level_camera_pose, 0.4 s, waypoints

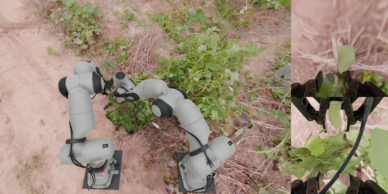R -218 1214 711, -19 97 12, 48 -2 88, 51. L -310 1250 760, 31 93 -18, 48 1 88, 50. Camera 1277, 2 87 50, 100 -2 0
R446804428481597512548498588051 L423813440531593482548501588050

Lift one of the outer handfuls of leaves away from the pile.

R444804428479597512548500588050 L423812439530594483548501588050
